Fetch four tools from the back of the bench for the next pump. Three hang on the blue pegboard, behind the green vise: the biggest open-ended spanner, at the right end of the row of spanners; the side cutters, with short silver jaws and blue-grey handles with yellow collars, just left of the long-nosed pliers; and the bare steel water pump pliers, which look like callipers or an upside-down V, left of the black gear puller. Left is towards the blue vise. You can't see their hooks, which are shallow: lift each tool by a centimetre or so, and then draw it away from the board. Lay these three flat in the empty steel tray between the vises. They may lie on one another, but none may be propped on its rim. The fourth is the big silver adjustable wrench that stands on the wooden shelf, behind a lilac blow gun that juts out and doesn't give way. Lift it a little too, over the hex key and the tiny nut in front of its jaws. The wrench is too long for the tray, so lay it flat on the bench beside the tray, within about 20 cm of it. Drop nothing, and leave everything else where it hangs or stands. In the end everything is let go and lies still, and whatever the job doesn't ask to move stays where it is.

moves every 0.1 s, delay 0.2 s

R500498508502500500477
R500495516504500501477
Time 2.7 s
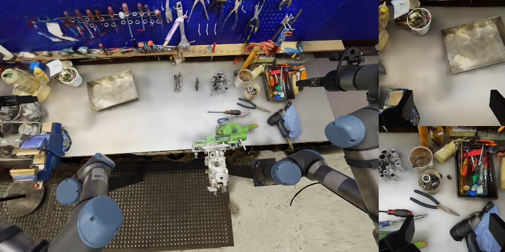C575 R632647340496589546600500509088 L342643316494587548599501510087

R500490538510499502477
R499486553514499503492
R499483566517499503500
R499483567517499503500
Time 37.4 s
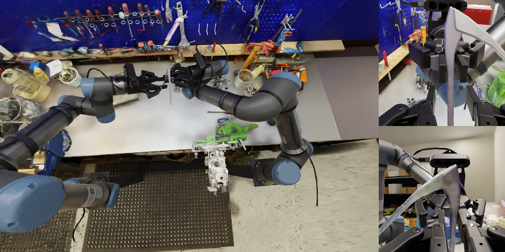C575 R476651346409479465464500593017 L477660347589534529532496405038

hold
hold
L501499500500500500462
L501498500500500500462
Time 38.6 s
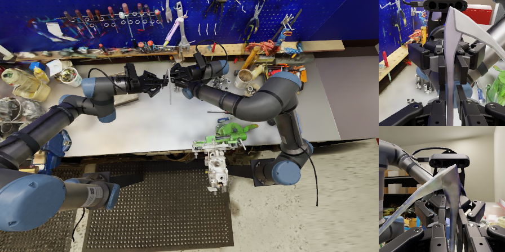C575 R476652346409479465464500593025 L478660347589534529532497405014

R521505519498507502500 L487498498500500502490
R525506527497512503500 L478498498501499504490
R525510545494522503500 L459501502504498511490
R524511555493529504500 L446505506506496517490
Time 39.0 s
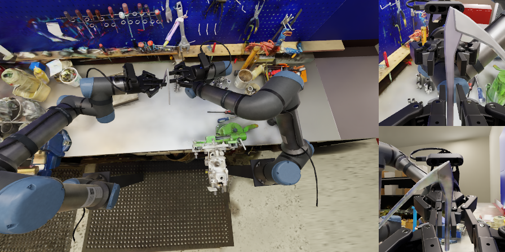C575 R484655354406477476475503597036 L473659346588537530533499405014

R521514565493536503500 L433513514507497524490
R519515566494538501500 L430520518507498528490
R516516566495538498500 L429527524507501530490
R515517564495536497500 L430530526506503531490
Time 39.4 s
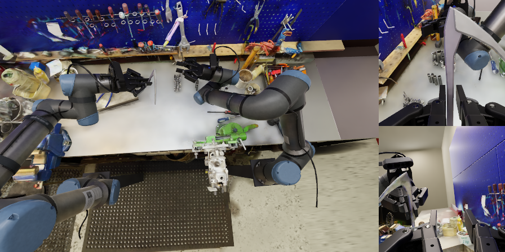C575 R490660374405474515513510599036 L452663350575555536534515407014

R514517562495535494500 L433534528502507531490
R513517560496535493500 L434537529500510532490
R511517558496535490500 L435541529497514532490
R511518558497534489500 L436543529496516531490
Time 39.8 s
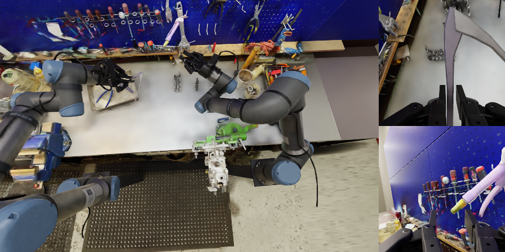C575 R496667398420482557556513582036 L428674360551579534517530406014

R509520556497532487500 L439546528492518529490
R509521554498530487500 L442549527490520528490
R506523551498527487500 L446554525488522526490
R505524550498525488500 L450558523487523524490
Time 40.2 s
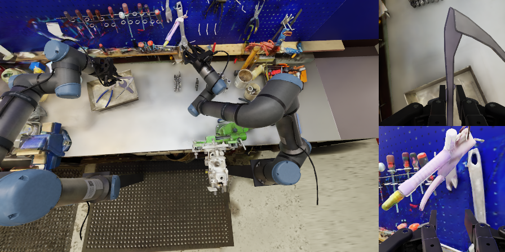C575 R499674419449495586586505551036 L405691370524595519485523404014

R502520538498518491500 L461559518489518517490
R501515527499511494500 L469558514491513512490
R500507512499504497500 L481545508495506506490
R500503505 L488532506497503503490
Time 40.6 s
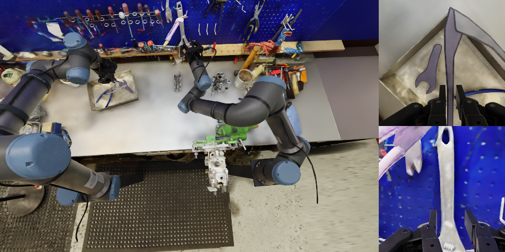C575 R501681433471502596596494529036 L390711377502600503459504409014

L495515503
R500498500 L498508500
R500498500 L499503499
R500498500 L500502499
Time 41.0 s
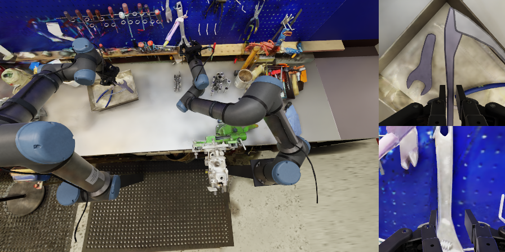C575 R501683435473503596596493527036 L387719379500600501457500410014

R500498500
R500498500
hold
hold
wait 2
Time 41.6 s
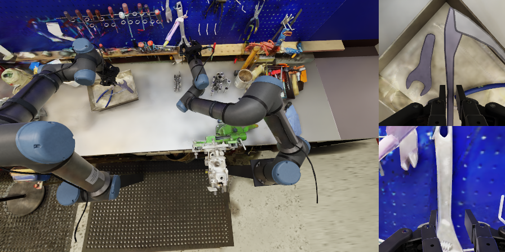C575 R501682435473503596596493527036 L387719379500600500457500410014

hold
R498500505500500500540 L499506500
R496500510500500500540 L499511500
R491501523500500500540 L499526500
R489504532500500499532 L499537500
R487504538500500499520 L499546499
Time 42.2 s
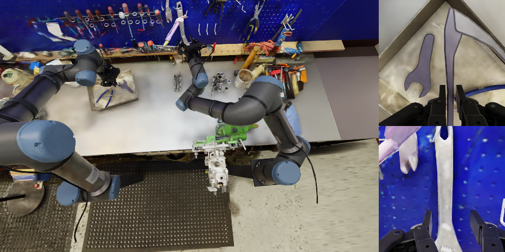C575 R499681438473502596596493527061 L387723379500600500457500410014

R488505537500500499508 L499545500
R491504529 L499538500
R494505523 L499531500
R497505514 L499521500
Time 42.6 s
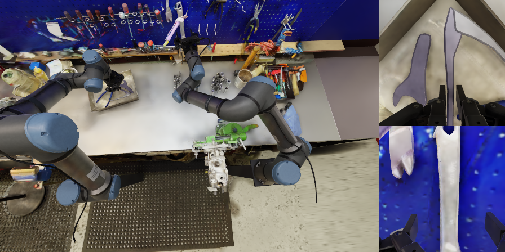C575 R495681451473502596596493527081 L386739379500600500457500410014

R497504510 L500516500
R499504504 L500509501
R499504502 L500506500
R500504501
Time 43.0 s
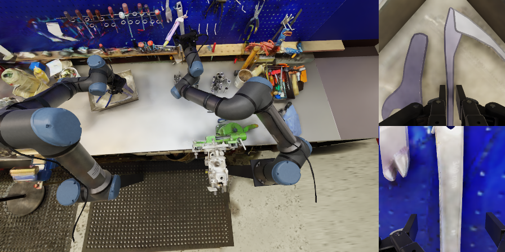C575 R494681455473502596596493527081 L386746378500600500457500410014

R500504501
R500504500
R500504500
R500503500
hold
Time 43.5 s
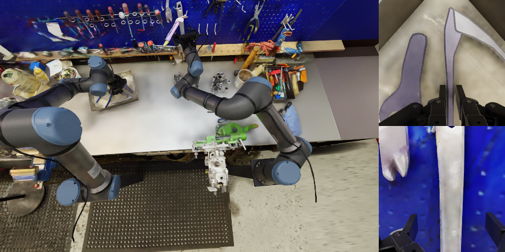C575 R494682455473502596596493527081 L386746379500600500457500410014

hold
hold
hold
R500500500500500500460 L500499500500500500515
R500499500500500500460 L500499500500500500515
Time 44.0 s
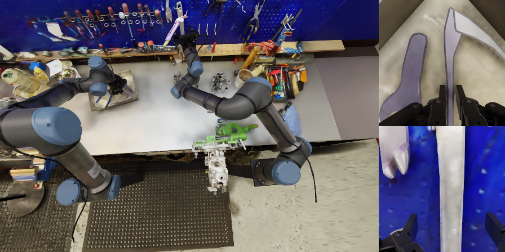C575 R494682455473502596596493527081 L386746379500600500457500410014

R500499500500500500460 L500492500500500500515
R500499500500500500460 L500486500500500500507
R500499500500500500460 L500471501
R500499500500500500460 L500462501
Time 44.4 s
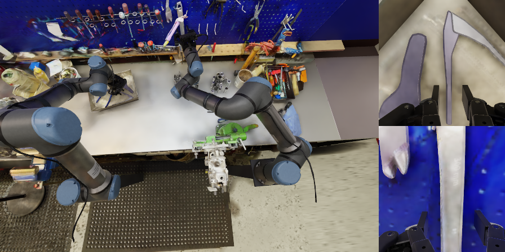C575 R494682455473502596596493527058 L386744378500600500457500410029

R500499500500500500460 L500465501
L500475501
L500488501
L500493501
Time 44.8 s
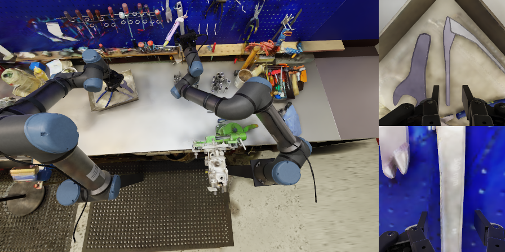C575 R494682455473502596596493527058 L386734378500600500457500410029

hold
hold
hold
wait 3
R501498500 L502493499501498498540
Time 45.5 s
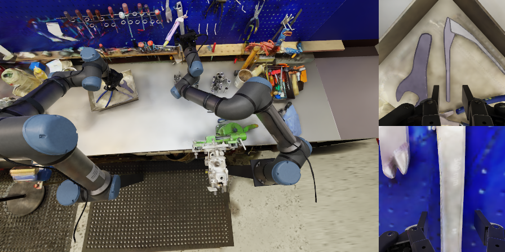C575 R494682455473502596596493527058 L386732379500600500457500410029

R501496500 L504486497502496496540
R503493499 L510469492504492490540
R505491498 L515457489505489485540
R513491495 L523447484505487481534
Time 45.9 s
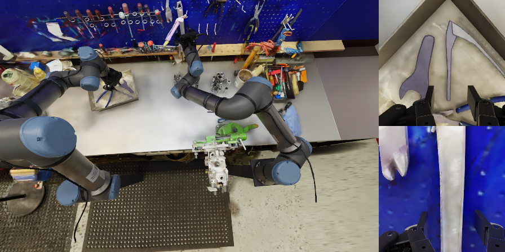C575 R494681455473502596596493527058 L388727378505600503461504408054

R519492494 L527448482505486481522
R527494490 L533448477504486479510
R531494487 L536447475504486478500
R536492477 L540448473502488477500
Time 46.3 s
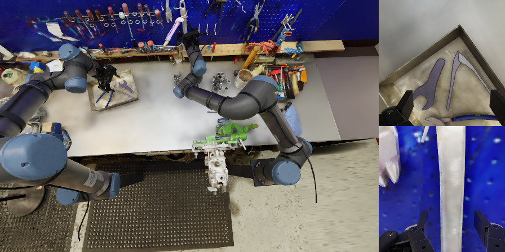C575 R500678453473502596596493527058 L397707371528595512480518404088

R539488470501499501490 L542449472501488477500
R534481458501495502490 L544452471499490476500
R528476451501492504490 L545452471499490476500
R515472443501485506490 L547455471497492476500
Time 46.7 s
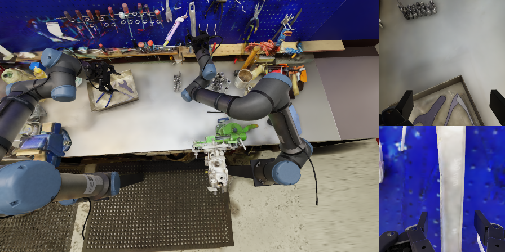C575 R514675443471501596595493529058 L413688361552583520501523403088

R507470440502481508490 L548456471496493476500
R495470435503474510490 L551459471495496476500
R490470432503472511490 L553461471495497476500
R482475432503470510490 L555466474494498478500
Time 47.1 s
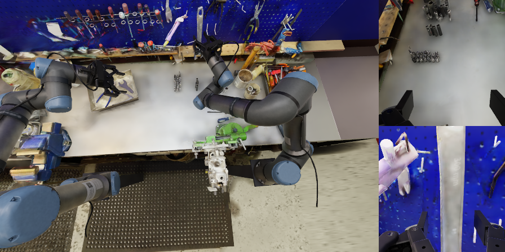C575 R517664421450496587587501550058 L430672351573565523516516403088

R479478434502471509490 L554471477494499480500
R474484436502471507490 L554479481494500483500
R472487436502471507490 L553484484495501485500
R467491437503471506490 L541493490496501490500
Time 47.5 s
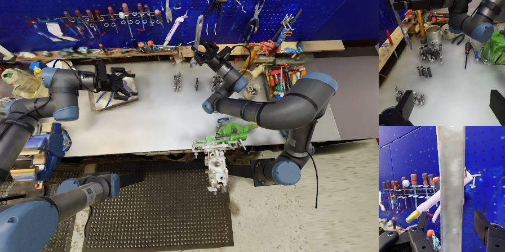C575 R510655396423486562562508578058 L450660342587545520520505402088

R465494438503471505490 L529497494497501494500
R461498440504471504490 L513501498
R460500441504471503490 L506501499
R457502440504471502490
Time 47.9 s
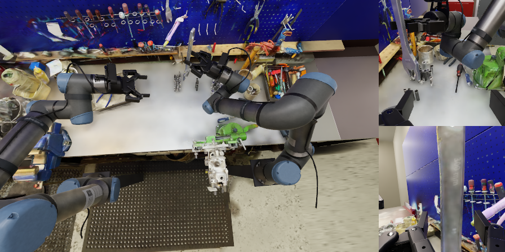C575 R498652373407478529528507596058 L462657340591537518519499402088

R454504439504470501490
R456505444504472500490
R459506451504475499490
R471505466503482499490
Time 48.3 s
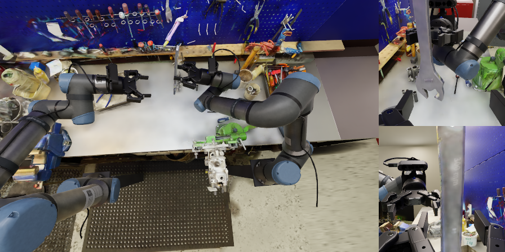C575 R482653351403476492491502600058 L462658340591537518519499402088

R479504477502488499490
R491503490501495500490
R495502496
R499502500
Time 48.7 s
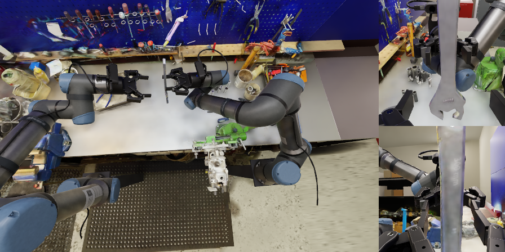C575 R474654341406477474474499596058 L462658340591537518519499402088

R499502500
R499502500
R499502500
hold
hold
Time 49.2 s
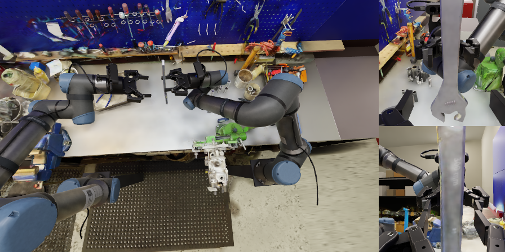C575 R473654341406477474474499596058 L462658340591537518519499402088

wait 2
L504502501
L509504502
L520509504
L527511505
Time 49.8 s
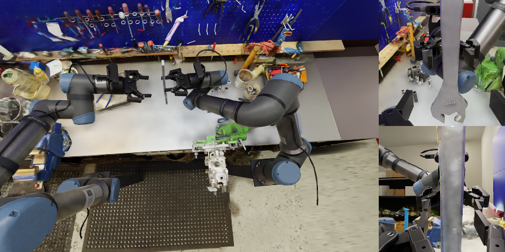C575 R473654341406477474474499596058 L464658340591537518519499402088

L530512505
L527511505
L522509504
L518508504
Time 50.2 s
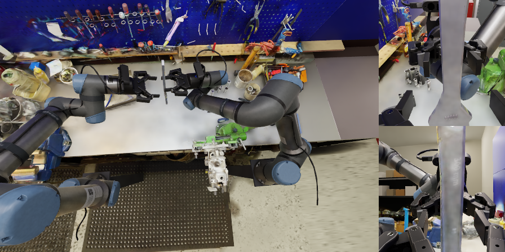C575 R473654341406477474474499596058 L474663342591537518519499402088

L512505503
L509504502
L504501501
hold
